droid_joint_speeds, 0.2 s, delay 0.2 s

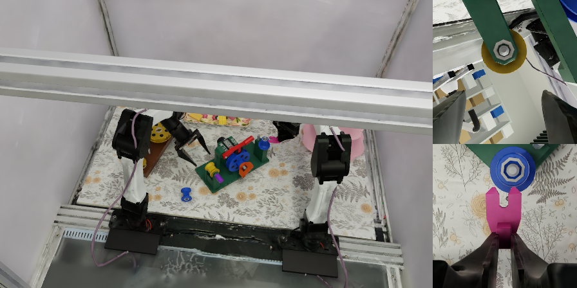R joints 9 101 92 -72 -36 -71, 328 -174 177, 4 60 -80, 99 -10 -3, 10. L joints -14 103 73 -69 47 -42, 227 106 142, -27 -67 -70, 59 -68 43, 60. Camera -585 -59 1262, 62 8 -78, 13 -99 0

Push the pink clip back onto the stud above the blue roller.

[-0.01, 0.04, 0.03, -0.03, -0.03, -0.03, 1.00, 0.00, 0.00, 0.00, 0.00, 0.00, 0.00, 0.30]
